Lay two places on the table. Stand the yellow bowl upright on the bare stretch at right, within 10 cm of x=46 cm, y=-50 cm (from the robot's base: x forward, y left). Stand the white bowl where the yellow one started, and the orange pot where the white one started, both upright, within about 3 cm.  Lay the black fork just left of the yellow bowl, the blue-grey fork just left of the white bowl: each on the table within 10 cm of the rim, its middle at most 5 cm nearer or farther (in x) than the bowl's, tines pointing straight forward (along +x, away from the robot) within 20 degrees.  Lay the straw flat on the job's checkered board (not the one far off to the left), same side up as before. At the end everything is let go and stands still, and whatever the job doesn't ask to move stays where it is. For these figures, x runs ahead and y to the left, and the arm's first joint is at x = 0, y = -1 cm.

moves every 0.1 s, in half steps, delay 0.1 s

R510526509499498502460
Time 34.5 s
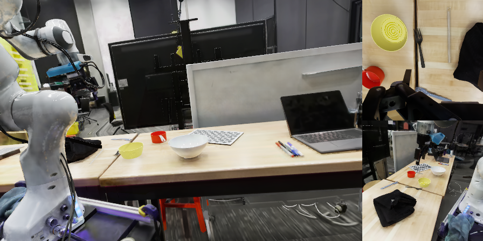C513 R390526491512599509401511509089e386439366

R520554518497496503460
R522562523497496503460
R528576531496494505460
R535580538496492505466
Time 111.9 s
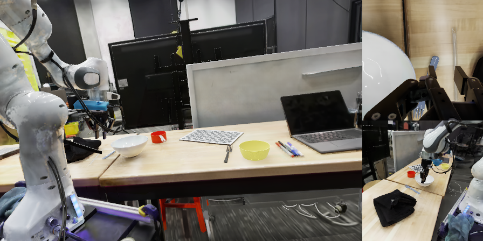C513 R397566485485599501402485510032e380436388

R447516497498492479500
R459524496499494483500
R474528496500496485500
R482534499499498489500
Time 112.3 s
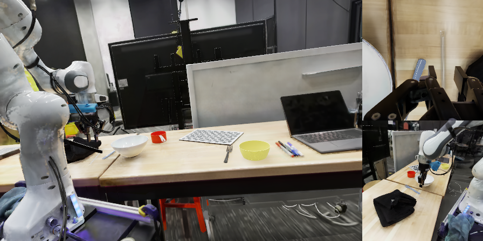C513 R388568485493600500400493505032e378436387

R484534499498498491500
R483532501498498493500
R485528502498498493500
R487526502500498494500
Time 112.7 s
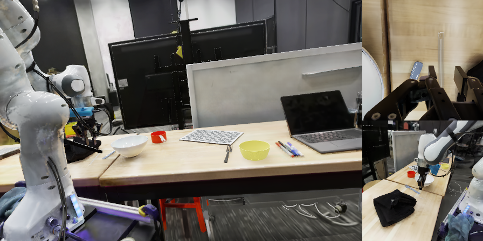C513 R385572484497600500400497504032e378436389

R489524503
R491524503
R491522502497498495500
R495518503
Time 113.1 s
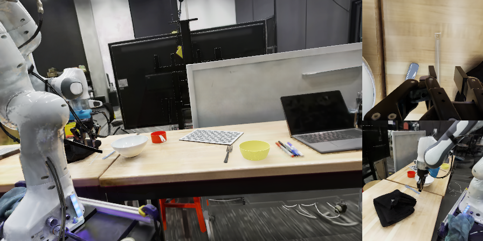C513 R383575484498600501400498503032e379436391

R499512504
R501508504
R502506507
R502504507
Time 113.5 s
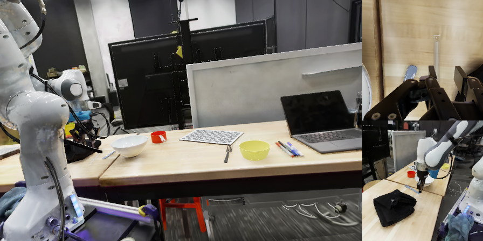C513 R383576484499600500400499502032e380436393

R502504507
R500504506
R498502506
R496502505
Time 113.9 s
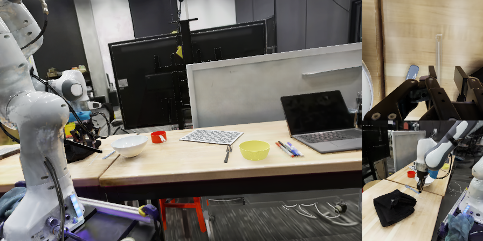C513 R383576484500600500400500502032e380435394

hold
hold
hold
hold
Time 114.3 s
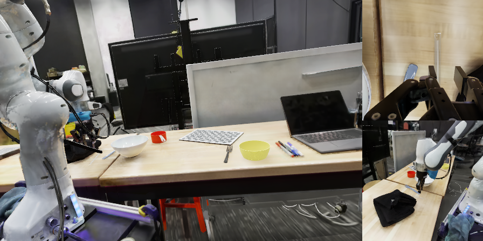C513 R383577485500600499400500502032e381435395

hold
R502522499500496500500
R504542499500492500500
R505554497500490500500
R502560492499492502500
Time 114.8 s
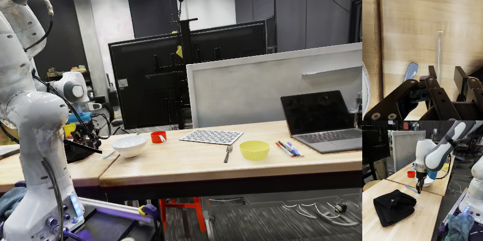C513 R383579486501600500400501499032e382435397

R500556492
R498548491
R498538493
R498532491
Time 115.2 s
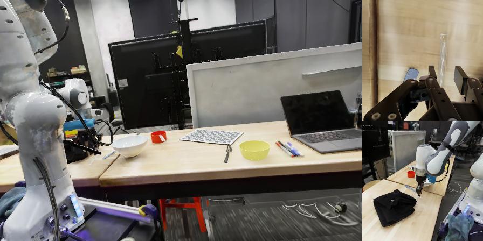C513 R383586486500600500400500497032e388436406

R500528492
R500526492500498500500
R500526492
R500524492
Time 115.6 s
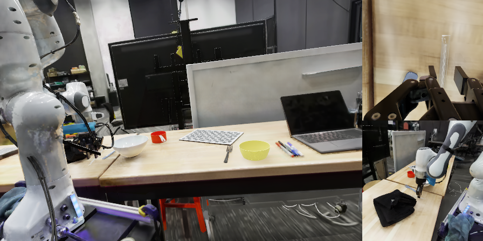C513 R383589486500600501400500496032e392436411

R501518490
R503512490
R503506490
R504502493
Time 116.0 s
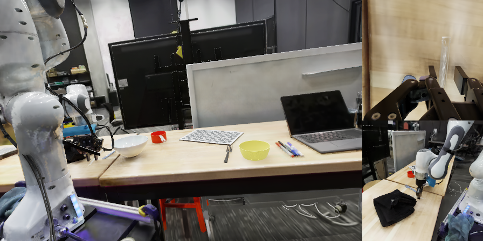C513 R383592486500600500400500496032e395437414

R504502493
R504502493
R504502493
R504502493
R506500495
R504500499
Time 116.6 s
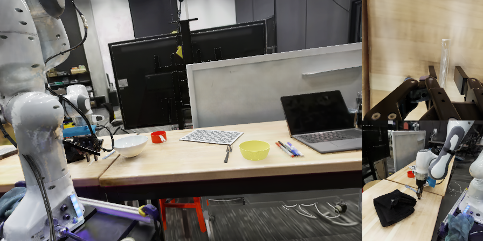C513 R383592485500600500400500496032e395437414

R502498501
hold
hold
hold
R500496500500500500468
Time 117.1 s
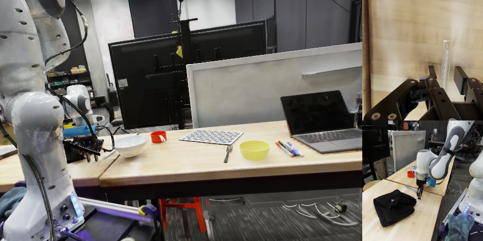C513 R383592485500600500400500496032e395437414

R500496500500500500468
R500496500500500500472
R500496500500500500482
R500496500500500500491
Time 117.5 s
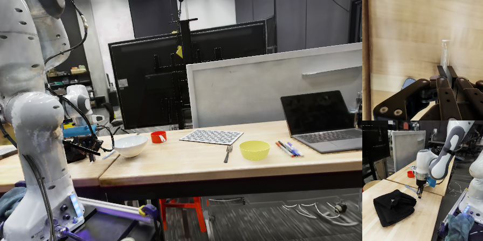C513 R383592485500600500400500496008e395437414

R502498499500500500493
R502498499498498499493
R503500497498498499493
R503494497
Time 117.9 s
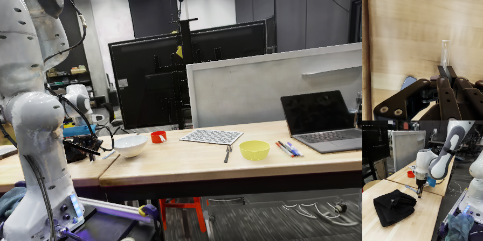C513 R383592485500600501400500496008e395437413

R503490497
R505472497
R507456496
R511430499
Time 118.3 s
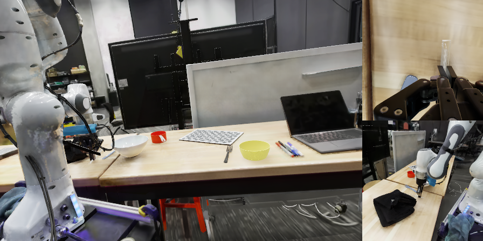C513 R383590485498600501400498496008e392436411

R515408500
R512422502
R508446502
R504474499
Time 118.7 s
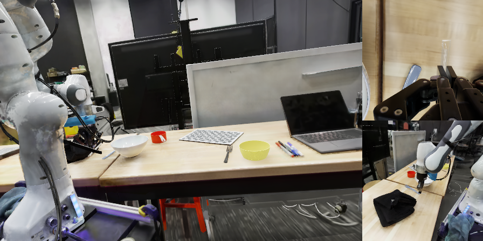C513 R385580486499600501400500496008e384435400

R501492496
R502502494
R500504494
R499502496
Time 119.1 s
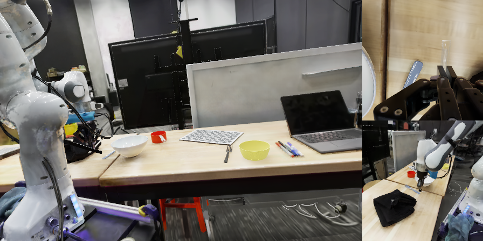C513 R385578486501600501400501495007e381435396

hold
hold
R496500505
R498500506
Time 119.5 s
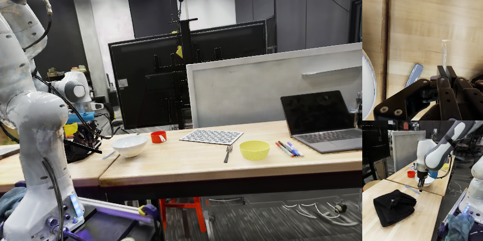C513 R385578485501600500400501495007e382435396

R498500506
hold
hold
hold
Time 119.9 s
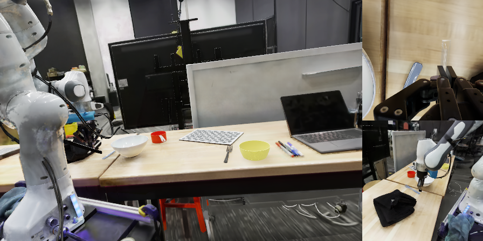C513 R385578485500600500400500495007e382435396

hold
hold
hold
hold
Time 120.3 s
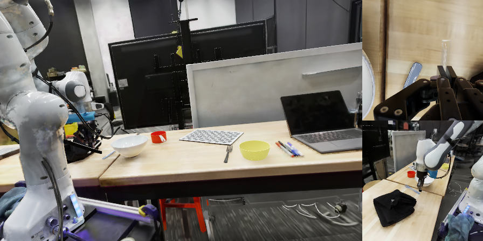C513 R385578485500600500400500496007e382435397

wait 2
R516468503501502498493
R529436507501506498493
R556432515501514498493
R575436522502522499493
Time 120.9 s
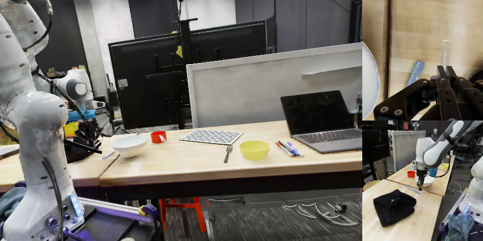C513 R387575486499600499400499497007e382435396

R587452522502526499493
R567470514502520499493
R569484514501522498493
R572492517499524498493
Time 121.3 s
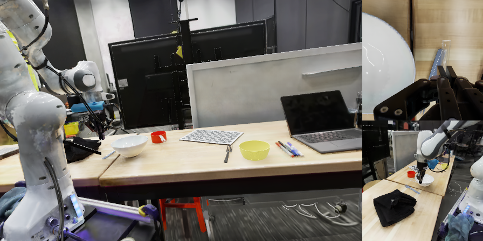C513 R399568490499600500400499509007e381435394

R582496520499528498493
R563500519498524499493
R562502523498526501493
R567504526498528501493
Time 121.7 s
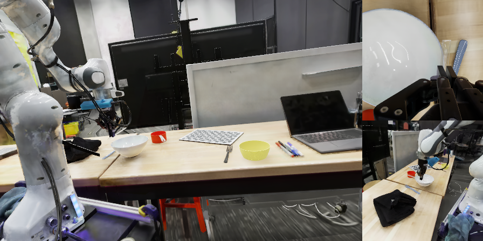C513 R411567492500600500402500520007e384435397

R578502532500532500493
R561504527500526500493
R563504527499526502493
R566506530500528500493
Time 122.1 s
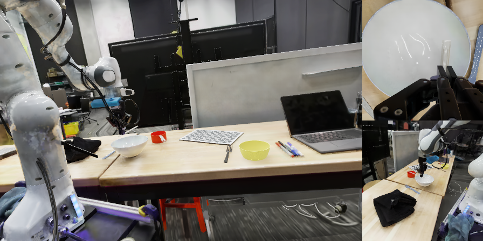C513 R422567495500600500405500532007e389435402

R578504534500532500493
R560504528500526500493
R562506531499526502493
R566506532499528502493
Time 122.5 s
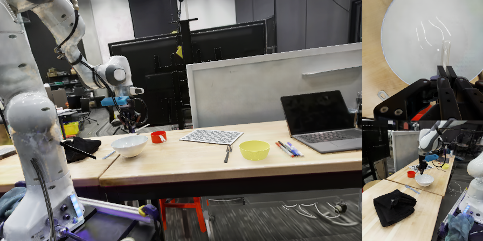C513 R433567499500600500410500544007e396435406

R575504535499532502493
R558506530498526501493
R560506530498526501493
R563506533498528501493
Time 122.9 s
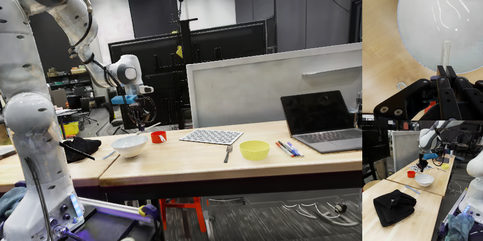C513 R445567502500600501416500555007e403436410

R575504535498532501493
R558504530498524501493
R562506531499526502493
R565506534499528502493
